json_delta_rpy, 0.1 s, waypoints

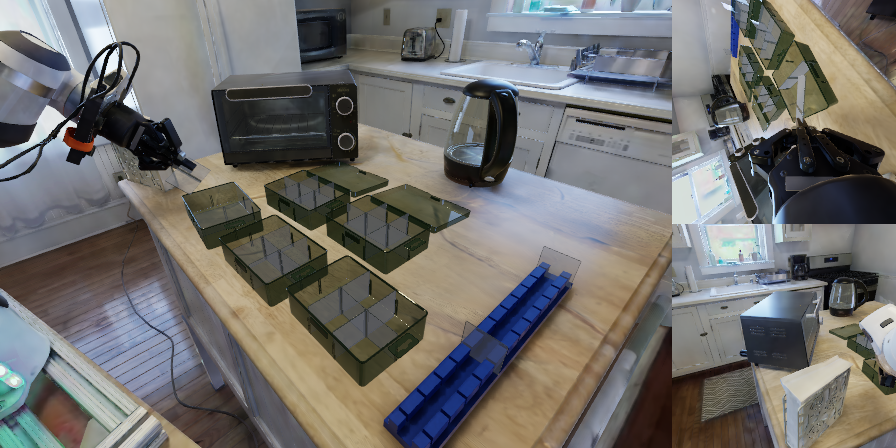R 418 55 105, 39 -67 -63, -28 57 -77, 2. Camera 9 -560 384, 71 45 -54, 52 -85 -4

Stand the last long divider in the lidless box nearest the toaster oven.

{"arm": {"position": {"x": 1.2, "y": -20.3, "z": 4.6}, "rotation": {"roll": 14.6, "pitch": 8.7, "yaw": -13.9}, "grip": 0.00}}
